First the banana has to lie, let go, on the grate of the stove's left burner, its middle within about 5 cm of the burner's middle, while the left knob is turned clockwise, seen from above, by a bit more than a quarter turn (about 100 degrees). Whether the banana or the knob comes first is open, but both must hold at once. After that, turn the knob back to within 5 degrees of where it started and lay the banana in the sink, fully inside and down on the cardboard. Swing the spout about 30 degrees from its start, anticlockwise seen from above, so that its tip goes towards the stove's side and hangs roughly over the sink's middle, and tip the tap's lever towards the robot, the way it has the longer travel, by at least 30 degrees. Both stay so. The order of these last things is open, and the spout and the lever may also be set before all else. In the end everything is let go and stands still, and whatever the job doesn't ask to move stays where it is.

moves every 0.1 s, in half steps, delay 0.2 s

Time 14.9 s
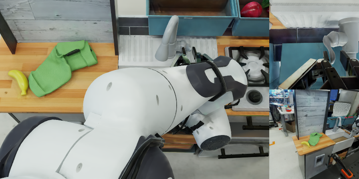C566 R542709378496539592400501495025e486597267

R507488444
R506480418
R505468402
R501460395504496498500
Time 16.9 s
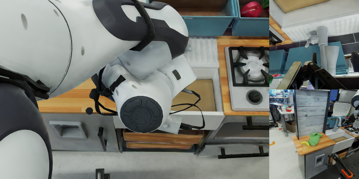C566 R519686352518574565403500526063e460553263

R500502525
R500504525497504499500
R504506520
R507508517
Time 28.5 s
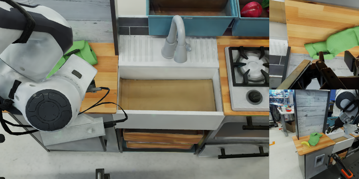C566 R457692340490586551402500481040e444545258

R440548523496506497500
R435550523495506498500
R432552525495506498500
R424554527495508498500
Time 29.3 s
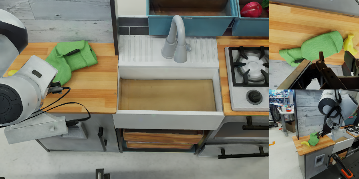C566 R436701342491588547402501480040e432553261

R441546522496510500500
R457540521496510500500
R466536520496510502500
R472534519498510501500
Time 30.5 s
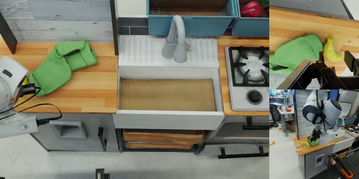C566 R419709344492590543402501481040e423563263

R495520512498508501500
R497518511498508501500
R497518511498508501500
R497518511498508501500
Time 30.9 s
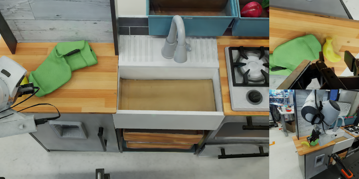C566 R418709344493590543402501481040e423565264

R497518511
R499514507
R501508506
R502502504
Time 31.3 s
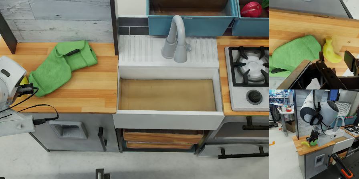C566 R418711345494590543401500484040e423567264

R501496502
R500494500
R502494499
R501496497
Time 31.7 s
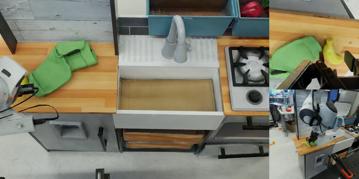C566 R418712346494590543401501485040e422568265

R501496497
R499496498
R499496498
R499496498
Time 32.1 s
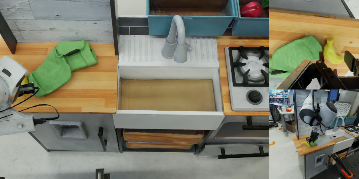C566 R418712346494590543401501485040e423568265

R499496498
R499496498
R497514506501498502490
R495534516501496502490
R493554526501494502492
R494572535
R495574534
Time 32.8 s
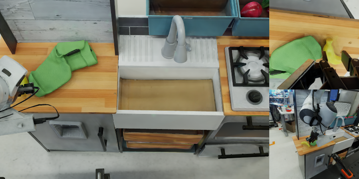C566 R417713346493590542401500484030e423569265

R497570529
R497560524
R496552522
R498538517
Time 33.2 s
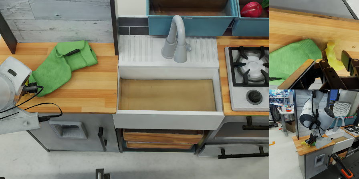C566 R417720350491590542402499482030e425576268

R500528513
R500522509
R501518506
R501516506501502497470
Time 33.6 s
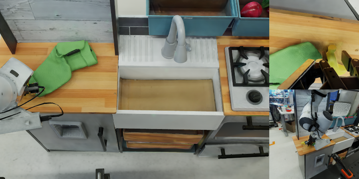C566 R416723351491590543402499482030e425580269

R500518504501500497470
R502516504501500497473
R501512502501500497482
R500510500499500498490
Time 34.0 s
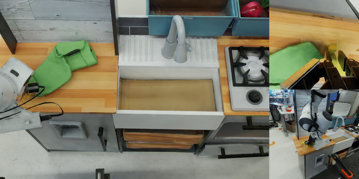C566 R416724352492590543402499482013e425581269

R498516496
R501516493
R501514493
R501514493
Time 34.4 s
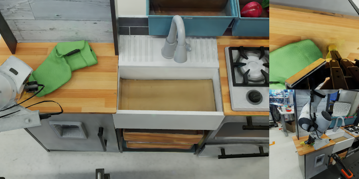C566 R416724353493590543402500482000e425582269

R501514493
R501514493
R501514493
R502496490
R501476486
R501446481
R503418476
R502402474
R499392473
R498414474
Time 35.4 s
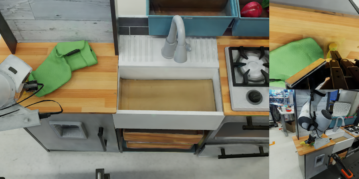C566 R417721353494590543401501483000e425580269

R499438473
R500460475
R502474474
R500478479
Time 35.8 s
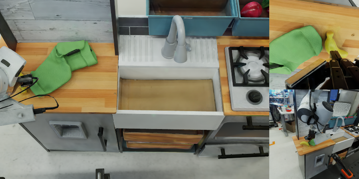C566 R417712352494590543401502483000e425572267

R500476482
R500476487
R499480489
R500488491
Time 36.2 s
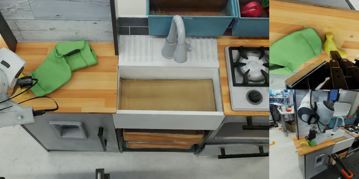C566 R417711351494590542401501484000e426570267

R499498494
R498504496
R497508499
R499506503
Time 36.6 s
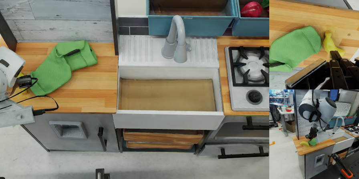C566 R417708349492590542402500482000e427567266

R500506504
R500504504
R500504504
R500504504
R500504504
R500504504
R499528498502500499530
R500552491502498499530
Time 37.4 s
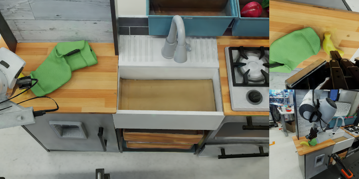C566 R417708349492590542402500482000e427567266

R501574486501496497527
R500584479500494496518
R500564487500496496509
R499552498
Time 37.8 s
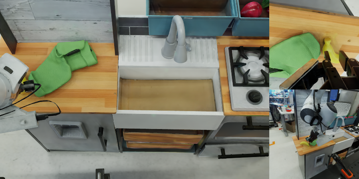C566 R417714347490590543402499481025e425570266

R499542507
R501534520
R501532524
R501524522
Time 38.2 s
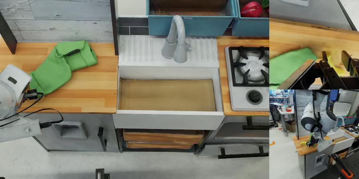C566 R416722345490590542402499479030e422575267

R501516524
R504510525
R506506524
R508506523
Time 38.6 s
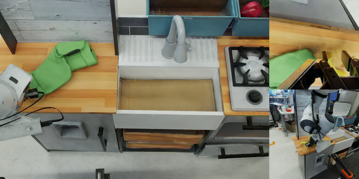C566 R415725348490590543402499479030e422579268

R508506523
R507508521
R505508518
R506508511
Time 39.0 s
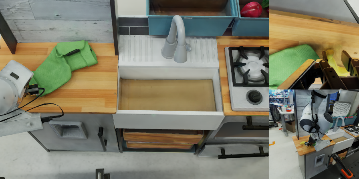C566 R415725351490589544402499479030e424581269

R506508506
R505506502
R505506502
R504504500
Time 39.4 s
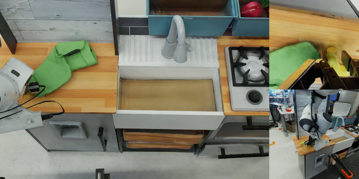C566 R415725353490589544402499479030e426583269

R504504500
R503504501
hold
hold
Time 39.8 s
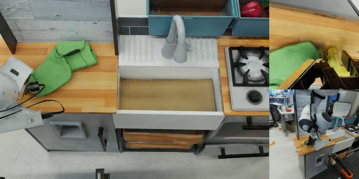C566 R416726353491590543402501478030e426583270

hold
hold
hold
hold
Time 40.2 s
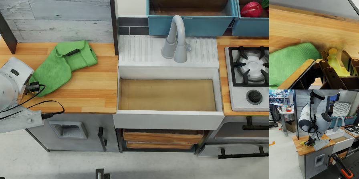C566 R416726353492590543402501479030e425584270

R500498500500498500470
R500498500500498500470
R500498500500498500473
R499498498500500500483
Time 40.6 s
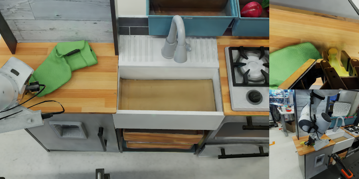C566 R416726353492590543402501479022e426584270

R499498498500500500487
R499498498500500500487
R499498498500500500488
hold
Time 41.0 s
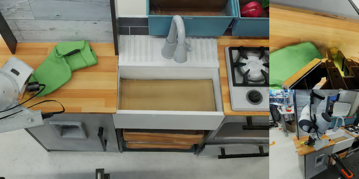C566 R416726353492590543402501479012e426584270

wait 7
R499500498500500500514
R499498498500500500513
R499500498500500500513
R499500498500500500505
hold
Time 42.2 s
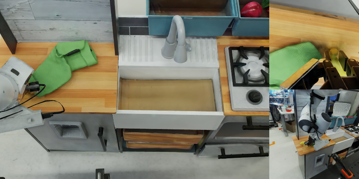C566 R416726353492590543402501479022e426584270

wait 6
R501500502
R499504503
R499506503
R500510504
R500510504
R500510504
R500510504
R500510504
R500510504500498500475
R498508505500498500475
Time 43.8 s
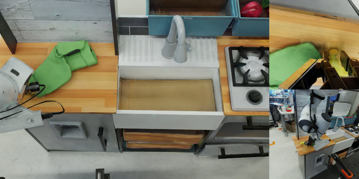C566 R416726353492590543402501479025e426584270

R499506507501498502478
R499504507501498502486
R498504505500498500488
R500504504500498500488
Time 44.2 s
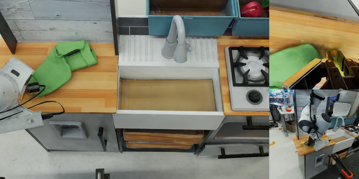C566 R416727353492590543402501479012e426585270

R501504502500498500488
R502504499
R501504497
R501504497
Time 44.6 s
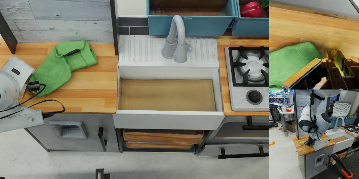C566 R416727354491590543402500479011e426585270

R501504497
R501504497
R501504497
R501504497
R501504497
R501504497
R501504497
R501504497
R501504497
R501504497
R501504497
R501504497
R501504497
R501504497
R501482493
R502462490
R503436485
R504412482
R503394480
R499382478
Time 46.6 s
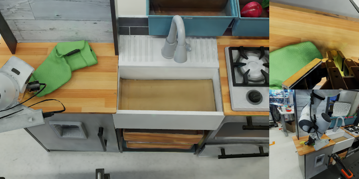C566 R416726354491590543402501478011e427584270

R499402478
R499426478
R501448477
R502462478
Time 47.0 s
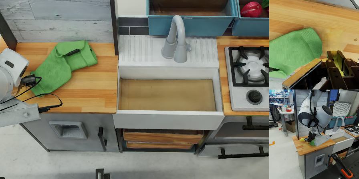C566 R416716354492590543402502478011e427576269

R501468481
R499466485
R499466489
R498472492
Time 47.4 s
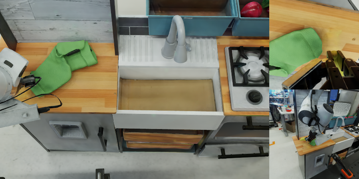C566 R417714352492590542402502478011e428573268

R499482494
R498494496
R499502498
R498508501
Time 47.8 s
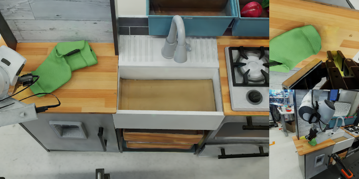C566 R417710351492590543402501478011e428569267

R499508503
R499506503
R500504504
R500504504
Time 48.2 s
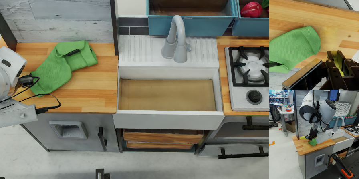C566 R416710350491590542402500478011e428568267

R500504504
R500504504
R500504504
R500504504
R514508506500504500490e502508504
R549514512500512500490e508512507
R604522517500526500490e517518511
R668530522502540499490e528522515
R725536519503554501490e539526518
R770534509504564503490e549528519
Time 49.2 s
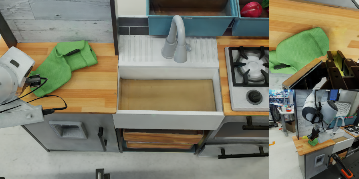C566 R425711352494590543401501485011e430569268

R801526492505572504490e553528519
R713516487504552503490e538518512
R719506473505552504490e537516510
R733492461507558505490e536516508
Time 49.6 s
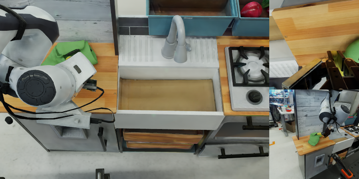C566 R466715354509589546401502516011e437573271

R773478444509568504490e540516508
R702482450505550504490e531512506
R701476439506550506490e534510505
R694468431507552505490e531510504
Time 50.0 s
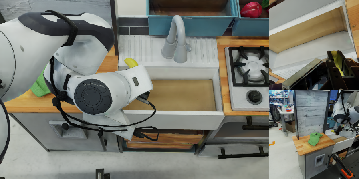C566 R505713349522586546410500544011e444576272

R703456422509554504490e531510504
R689454420509550504490e530510502
R650460429507542505490e526506502
R597474449506530506490e516504501
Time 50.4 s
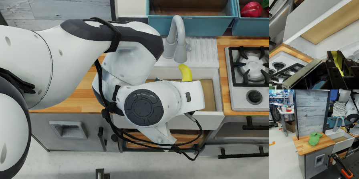C566 R537707340534584543425496566011e450578273

R543488470501518506490e503504501
R508500485498510505490
R493504490497506504490
R491506491497504504490
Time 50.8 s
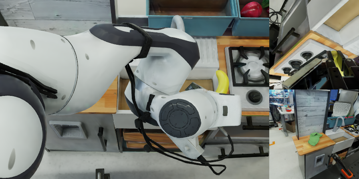C566 R555702333539582542435493575011e455578273

R494504489
R497504490
R497502490
R498500492
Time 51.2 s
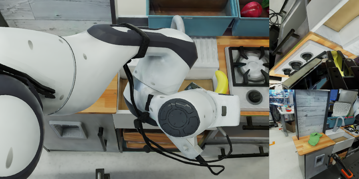C566 R554703333539583541435492576011e454579273

R498500496
hold
hold
R504500503e503502501
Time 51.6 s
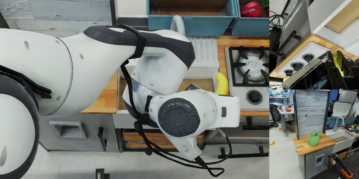C566 R554703332538583540436493577011e453579273

R513498507e505506502
R526496515502502499490e510516502
R544494527502506499490e515528503
R559492539504508498490e523540506
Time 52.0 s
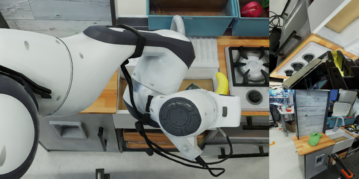C566 R554703332538584540437492577011e453579273

R572494550504508498490e531554506
R582498556506510499490e539566504
R590502559506510499490e545574503
R591506561504512498490e550582501
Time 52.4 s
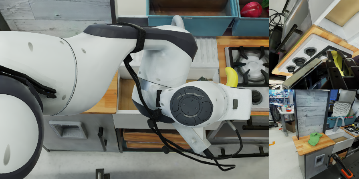C566 R561700336539583539440492579011e454582274

R588510564503512496490e553588497
R580514566501512497490e554592494
R573520565501512497490e553594490
R565528563498510496490e554596487
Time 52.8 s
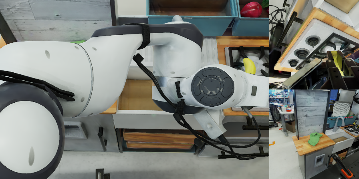C566 R572699343542583536445492583011e459591274

R556534559498510496490e556594482
R547540554498510496490e555590480
R537544548497510495490e555586475
R528546544497508495490e552580475
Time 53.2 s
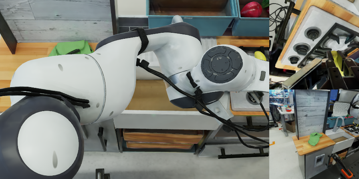C566 R580701349545584530451495587011e464602273

R522546541498506496490e549572474
R516544535498506496490e547564473
R514538531e545554474
R511532526502502499490e541542478
